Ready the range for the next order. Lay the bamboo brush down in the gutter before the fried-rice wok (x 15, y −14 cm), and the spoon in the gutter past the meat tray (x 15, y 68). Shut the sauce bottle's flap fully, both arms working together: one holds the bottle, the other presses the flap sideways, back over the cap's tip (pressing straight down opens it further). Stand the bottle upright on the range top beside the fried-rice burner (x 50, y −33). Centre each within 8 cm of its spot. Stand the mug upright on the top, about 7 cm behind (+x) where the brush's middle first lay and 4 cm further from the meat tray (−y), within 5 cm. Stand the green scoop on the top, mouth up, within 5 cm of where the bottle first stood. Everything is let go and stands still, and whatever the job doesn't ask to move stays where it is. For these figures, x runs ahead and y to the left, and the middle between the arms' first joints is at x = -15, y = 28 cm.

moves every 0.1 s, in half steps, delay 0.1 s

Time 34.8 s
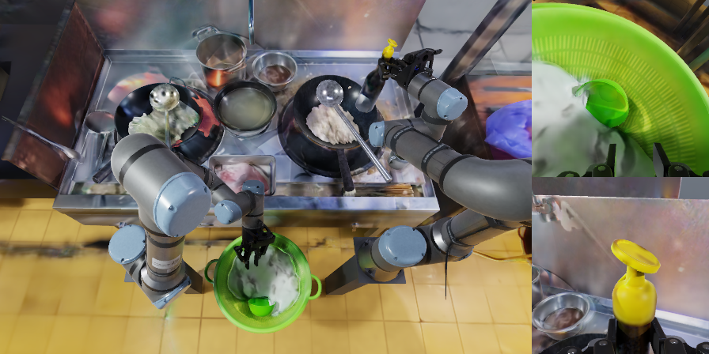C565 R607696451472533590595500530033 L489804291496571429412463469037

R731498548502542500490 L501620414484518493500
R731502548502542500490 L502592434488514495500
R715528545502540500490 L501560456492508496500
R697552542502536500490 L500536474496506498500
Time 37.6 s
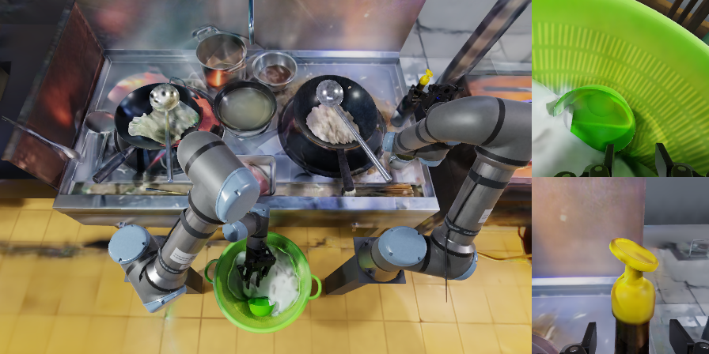C565 R655742462500533595600500500067 L489820279491565425409464480039

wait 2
R501496488 L497508490
R501492476 L497516480
R500478440 L493534456
R500466408 L488548435496500500500
R501438378 L485560421
R499416358 L485568411496502500500
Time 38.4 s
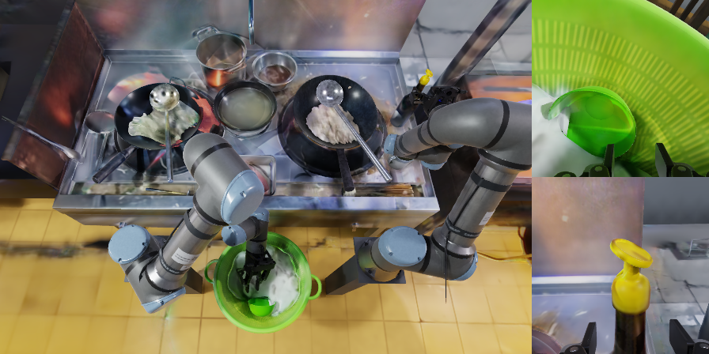C565 R655739455500533594600500499067 L488824274491565424409464480039

R499394360 L485560419
R498382366 L488552431
R498396394 L491536450498502500461
R499414418 L492524468498502500461
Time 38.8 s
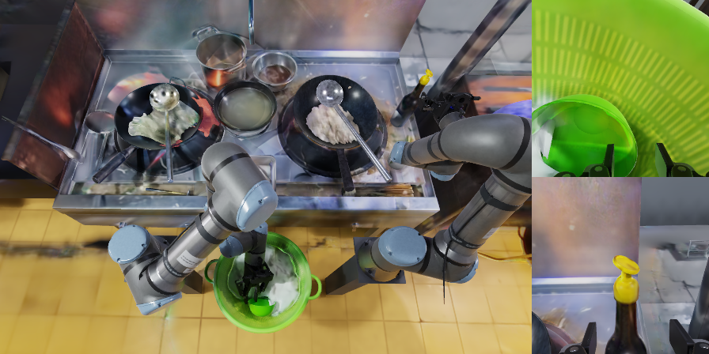C565 R655726439500533595600500499067 L487831265491564424409464481039

R499444446 L495514482498502500461
R500468468 L497508490
R499484482 L500504494500500500475
R500492492 L500502496500500500491
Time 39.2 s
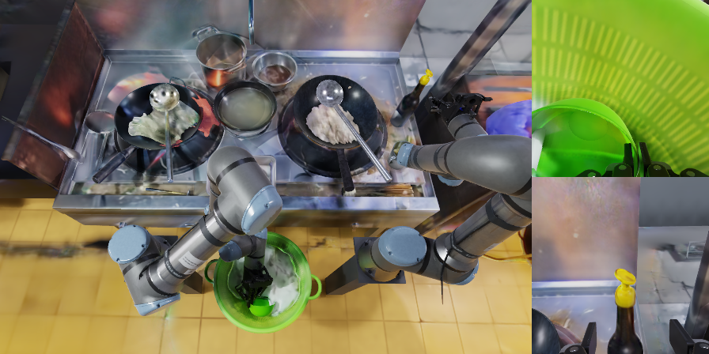C565 R655719432500533595600500499067 L486833263490564424409464481006

R500498496 L498490494500500500494
L496478492500500500494
L491450491502500500494
L489424489504502498494
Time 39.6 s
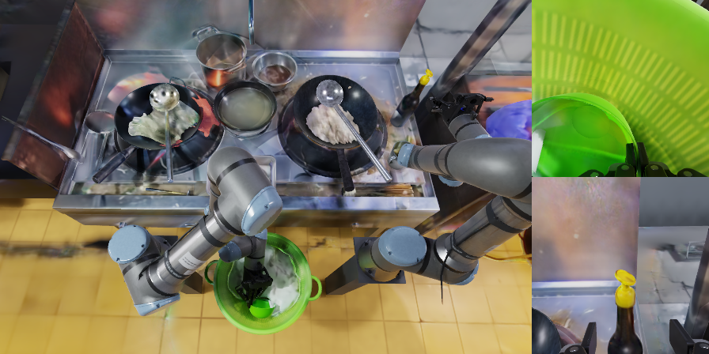C565 R655719432500533595600500499067 L486831262490564424409464482006

L490396497516508493494
L492374506527514486495
L495370514535516484495
L497372518539518482495
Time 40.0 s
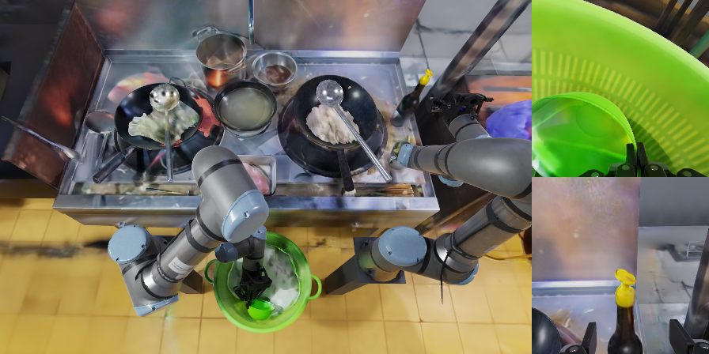C565 R655719432500533595600500500067 L485819262490569429407468483005

L497396518533516484495
L499418514527512486495
L499446510517508491495
L498466506512504495495
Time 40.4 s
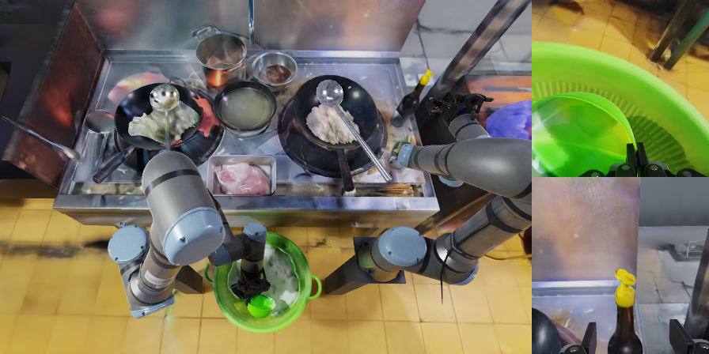C565 R655719432500533595600500500067 L485807263490579439404477485005

L498482504506502498495
L498490504
L500496502
L500498502
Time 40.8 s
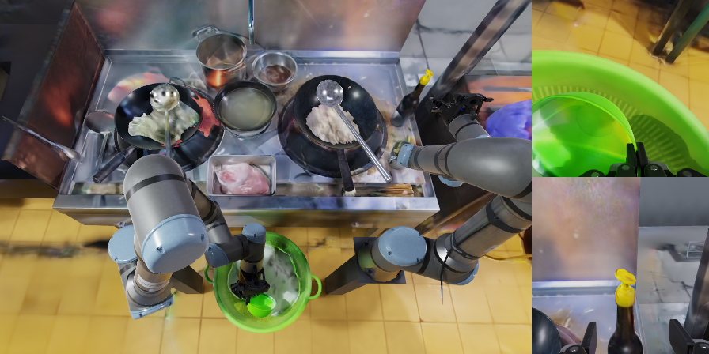C565 R655719432500533595600500500067 L485805264491580441404478485005

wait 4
L498492508502502498495
L499484516506502498495
L498458538514506493495
L498438558519510491495
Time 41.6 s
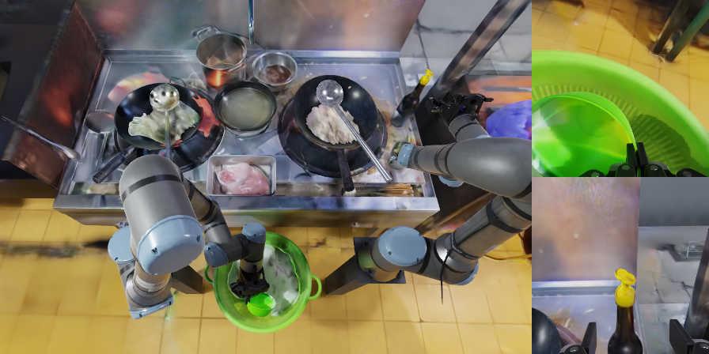C565 R655719432500533595600500500067 L485803265491581443403479486005

L495406588529514486495
L495382613537518482495
L494360631543520477495
L495348643549522475495
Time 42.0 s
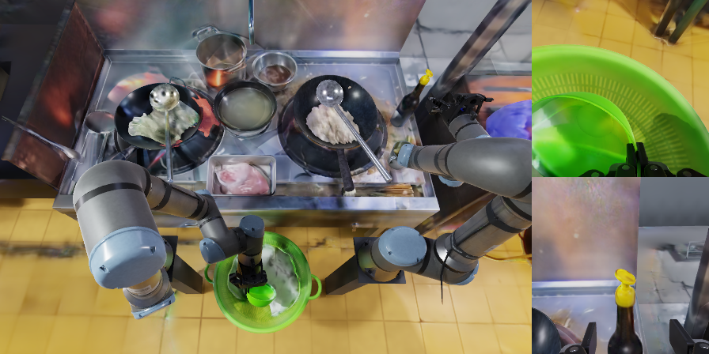C565 R655719432500533595600500500067 L484792276493588454401487489005

L493344653551524475495
L492342659551524475495
L492352669549524477495
L493360679549522477495
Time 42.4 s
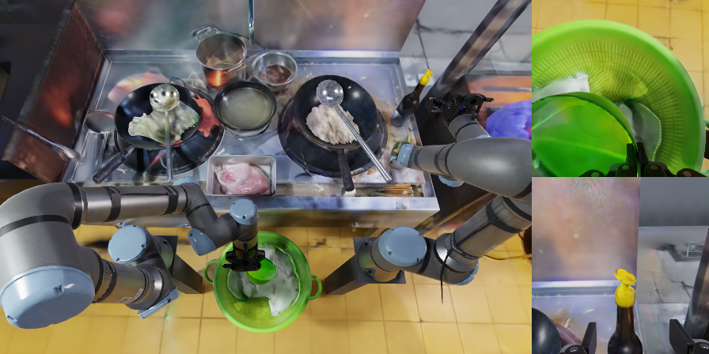C565 R655719432500533595600500500067 L484773295499596474400499498005

L494376689545522479495
L494390699543520479495
L495410707539518482495
L495426715537518484495
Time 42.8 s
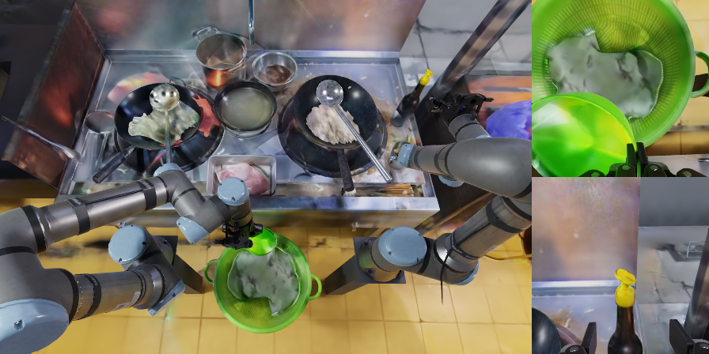C565 R655719432500533595600500500067 L483759317507599492401508507005

L497446721533516486495
L498460725529514486495
L498476727527512488495
L498486729523512489495
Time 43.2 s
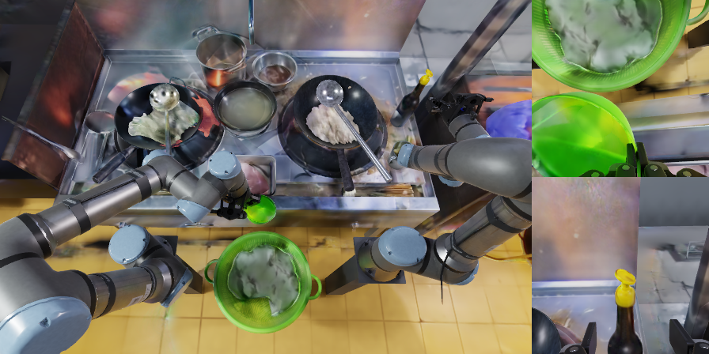C565 R655719432500533595600500500067 L483752344513599504402512515005

L500492730523510489495
L500496730521510489495
L500498730521510489495
L500500730521510489495
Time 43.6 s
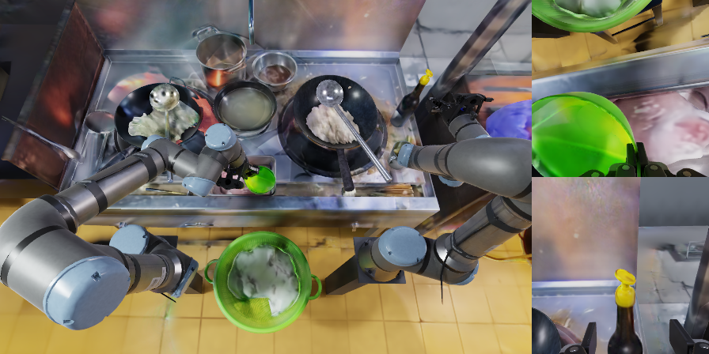C565 R655719432500533595600500500067 L484752371518598513403515520005

L500500730521510491495
L500500730521510491495
L499512718521510491495
L498524704519510491495
